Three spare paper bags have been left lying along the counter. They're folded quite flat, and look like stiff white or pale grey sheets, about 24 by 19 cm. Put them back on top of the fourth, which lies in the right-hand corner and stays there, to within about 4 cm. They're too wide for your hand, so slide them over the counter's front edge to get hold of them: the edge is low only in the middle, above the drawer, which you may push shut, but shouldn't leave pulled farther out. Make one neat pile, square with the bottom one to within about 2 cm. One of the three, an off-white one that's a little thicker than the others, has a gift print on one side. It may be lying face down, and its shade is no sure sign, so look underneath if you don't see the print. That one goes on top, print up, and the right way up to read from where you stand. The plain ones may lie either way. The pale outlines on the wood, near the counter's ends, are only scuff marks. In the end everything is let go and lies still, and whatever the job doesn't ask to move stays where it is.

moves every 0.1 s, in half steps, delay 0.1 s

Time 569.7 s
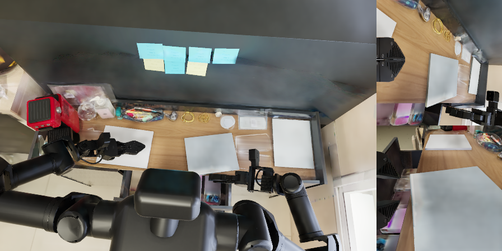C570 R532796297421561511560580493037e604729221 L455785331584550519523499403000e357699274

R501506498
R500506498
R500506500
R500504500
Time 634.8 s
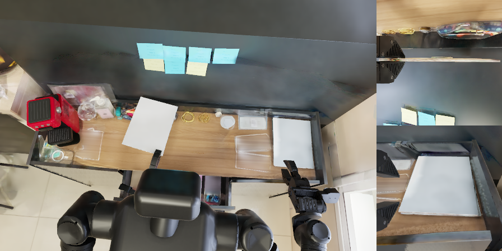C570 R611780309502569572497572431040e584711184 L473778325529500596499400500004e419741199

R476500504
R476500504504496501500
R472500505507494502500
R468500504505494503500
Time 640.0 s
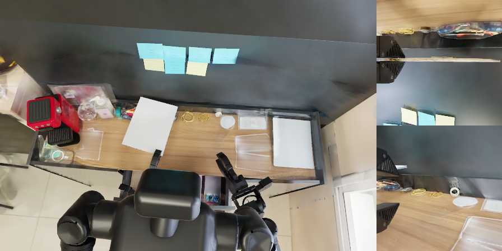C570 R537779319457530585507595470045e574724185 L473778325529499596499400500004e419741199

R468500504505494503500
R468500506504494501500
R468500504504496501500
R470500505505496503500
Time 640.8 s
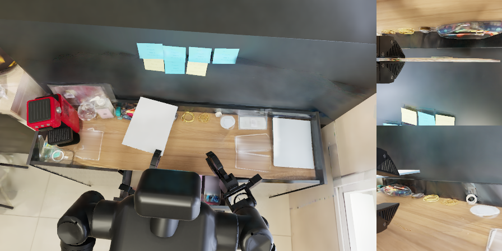C570 R526779320451524584506597476045e573729188 L473778325529499596499400500004e419741199

R468500506505494503500
R468500504506494500500
R468500504506494500500
R470500505505494503500
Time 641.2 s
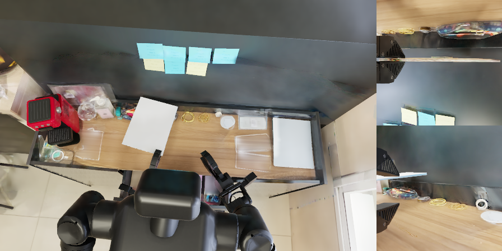C570 R520779321448520583507598480045e573731190 L473778325529499596499400500004e419741199

R476498504505496503500
R476500504504496501500
R472500505504496501500
R468498506505494503500
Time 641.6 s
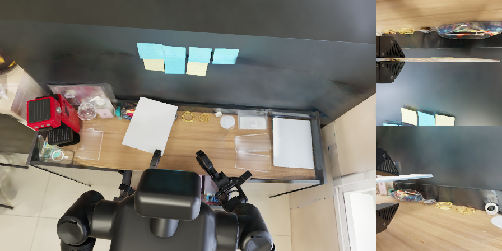C570 R514779322445517582506598484045e572734192 L473778325529499596499400500004e419741199

R468498504505494503500
R470500505505494503500
R470500505505496503500
R470500505507496502500
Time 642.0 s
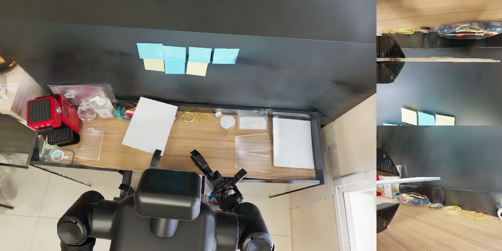C570 R509779323441514580505599487045e571737194 L473778325529499596499400500004e419741199

R474500504505496503500e508510515
R476500504502496501500e510510516
R472500503504494501500
R468500504506494500500
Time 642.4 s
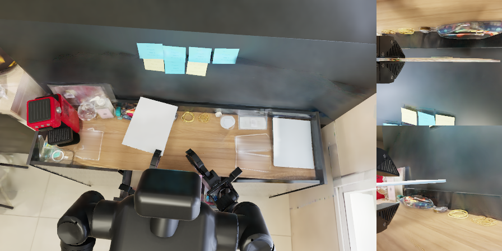C570 R503778324439510578504599491045e570740196 L473778325529499596499400500004e419741199

R470500503504494501500
R468498504505494503500
R470500505507494502500
R468500506505494503500
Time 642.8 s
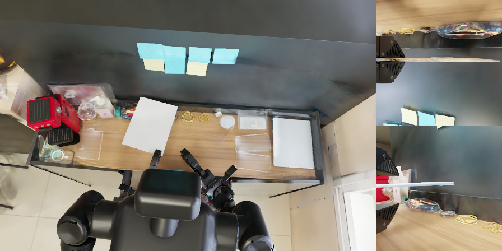C570 R498778324436507576503600494045e569742199 L473778325529499596499400500004e419741199

R476500504
R477498506504496501500
R474500511e503514522
R470500514504496501500e504516526
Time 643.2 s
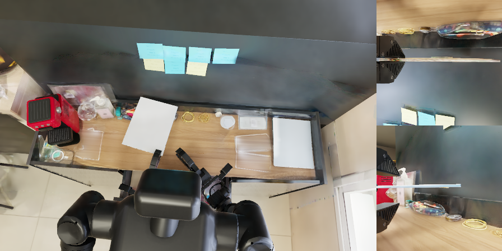C570 R492778326434504575502600497045e568746202 L473778325529499596499400500004e419741199

R469500510504496501500
R472500511504496501500
R472498511
R472500513502496501500
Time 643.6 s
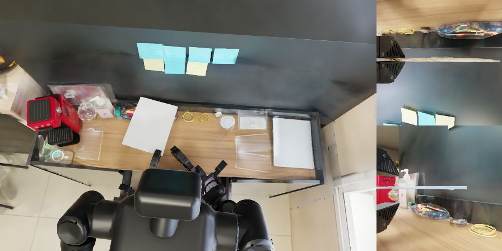C570 R486778328432501573501600500045e567749206 L473778325529499596499400500004e419741199

R482500509e507510521
R486500512e510510522
R483502513
R481502515
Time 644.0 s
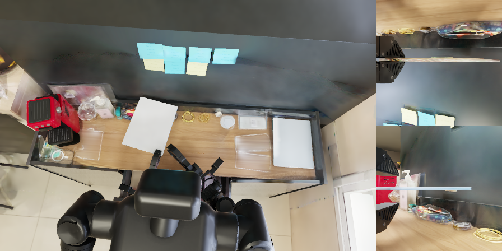C570 R483778330431501572501600500045e567751209 L473778325529499596499400500004e419741199

R485500516
R487500516
R489500515e505508521
R489500513e509508520
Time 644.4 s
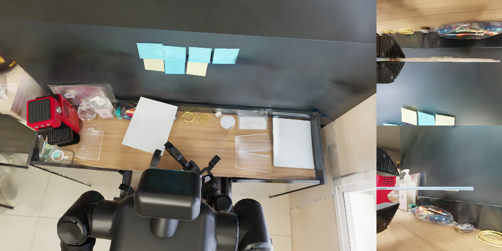C570 R480778333431500572501600500045e565753212 L473778325529499596499400500004e419741199

R488502509
R489502507
R492502508
R494500508
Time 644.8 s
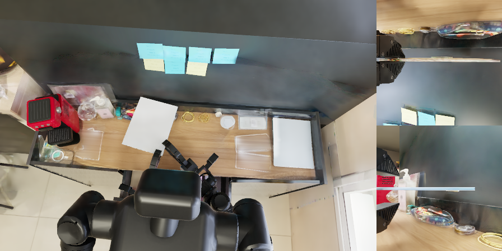C570 R478778334431500572501600500045e566754215 L473778325529499596499400500004e419741199

R494500508e510504516
R494500508e513504517
R493502504
R495502503
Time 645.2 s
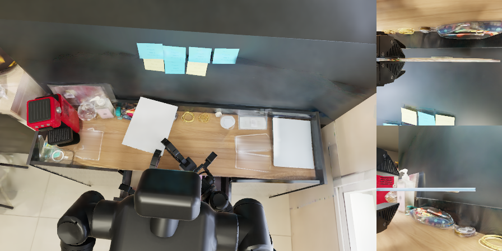C570 R477778336431500572501600500045e566755217 L473778325529499596499400500004e419741199

R497504505
R497502505
R497502505
R497500505
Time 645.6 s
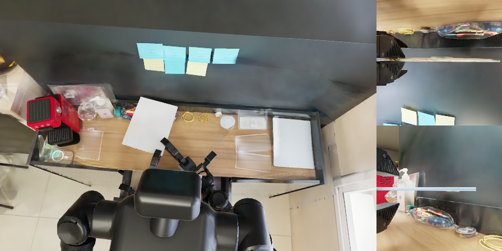C570 R476778337431500572501600500045e566755218 L473778325529499596499400500004e419741199

R497500505e510502514
R495500503e512502514
R494504501
R497504503
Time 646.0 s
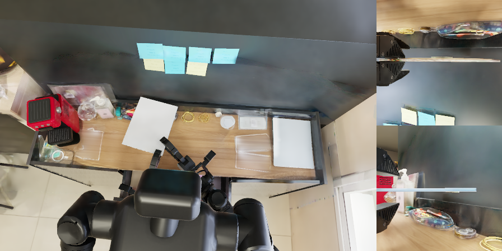C570 R476778337431500572501600500045e567756219 L473778325529499596499400500004e419741199

R497502505
R497502505
R497502505
R499502502500500500460
